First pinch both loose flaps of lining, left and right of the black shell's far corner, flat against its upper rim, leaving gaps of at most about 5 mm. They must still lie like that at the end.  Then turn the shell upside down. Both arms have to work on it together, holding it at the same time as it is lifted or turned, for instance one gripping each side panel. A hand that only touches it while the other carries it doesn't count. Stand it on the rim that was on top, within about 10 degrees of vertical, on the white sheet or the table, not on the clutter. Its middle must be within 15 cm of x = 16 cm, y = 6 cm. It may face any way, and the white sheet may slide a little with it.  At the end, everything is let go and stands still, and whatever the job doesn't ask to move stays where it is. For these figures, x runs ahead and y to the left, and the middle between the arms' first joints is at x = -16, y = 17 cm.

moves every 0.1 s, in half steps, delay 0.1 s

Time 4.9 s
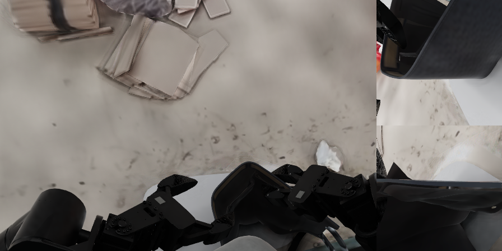C571 R539728301459585532439500421021e634675253 L514713291561568541429523567084e407691235

R501500502500500500479e505484504
R501500502500502500479
hold
hold
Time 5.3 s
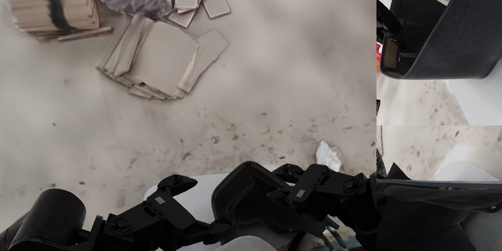C571 R539728301459585532438500421021e634673253 L514713291561568541429523567084e407691235

hold
R502500501500500500518 L503506503
R502500501500500500518 L509512506
R510500494501502498515 L520528512
